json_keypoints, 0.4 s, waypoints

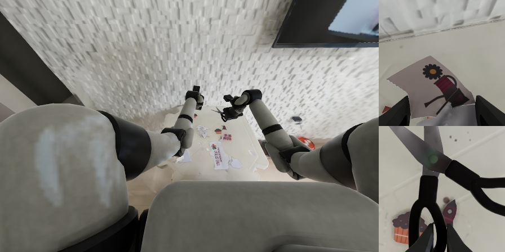R 599 -167 99, 43 13 -89, 29 -96 0, 10. L 723 28 100, 70 -10 -71, -18 -98 -4, 52. Base. Camera 64 63 581, 69 0 -72, 1 -100 0
{"right": {"points": [546.9, -183.0, 206.3, 594.2, -152.5, 99.2, 603.0, -181.7, 99.1]}, "left": {"points": [639.3, 40.3, 185.3, 716.7, -7.2, 98.9, 729.5, 64.0, 101.5]}, "base": [0.0, 0.0, 0.000]}

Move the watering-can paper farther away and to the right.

{"right": {"points": [546.9, -183.1, 206.0, 594.9, -155.2, 98.9, 602.3, -179.4, 98.9]}, "left": {"points": [639.2, 40.3, 185.0, 716.8, -6.0, 98.7, 729.1, 62.7, 101.1]}, "base": [10.8, -15.8, 0.000]}
